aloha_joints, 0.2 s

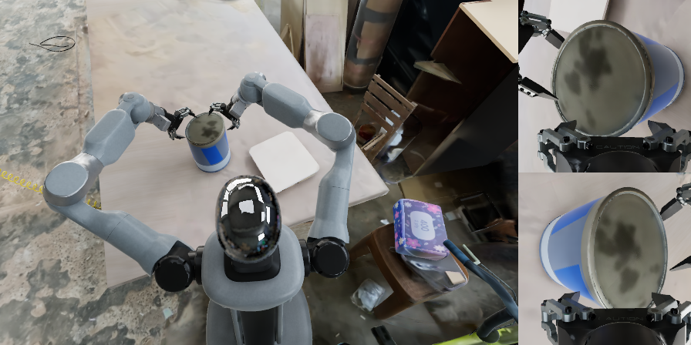R joints -126 -77 97 61 28 22 -51, 641 119 1004, 22 54 -81, 37 73 58, 100. L joints 109 40 -75 -79 -25 -29 47, 621 236 1004, 37 -45 -81, -57 58 -58, 101. Camera -190 -9 1937, 52 -3 -86, -7 -100 -1
[1.901, 0.704, -1.315, -1.382, -0.438, -0.510, 0.816, 1.00, -2.205, -1.351, 1.689, 1.068, 0.482, 0.391, -0.884, 0.99]

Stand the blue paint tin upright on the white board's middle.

[1.913, 0.708, -1.315, -1.389, -0.430, -0.503, 0.802, 1.00, -2.213, -1.353, 1.688, 1.076, 0.477, 0.384, -0.874, 1.00]
